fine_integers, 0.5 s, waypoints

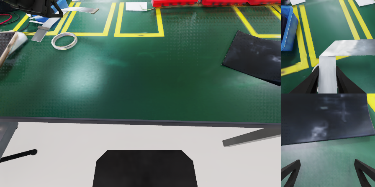R 508 -494 30, 27 36 -89, 81 -58 1, 100. L 653 306 96, 61 -18 -77, -28 -96 0, 31. Base. Camera 220 27 321, 50 0 -87, 0 -100 0
50762,-49357,2990,-25537,-13158,-6132,9965,65284,30608,9650,28344,-4098,10220,3119,0,0,0

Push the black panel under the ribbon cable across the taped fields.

51272,-48155,2298,-25280,-13597,-5951,9996,65299,30594,9639,28348,-4125,10219,2702,0,0,-4
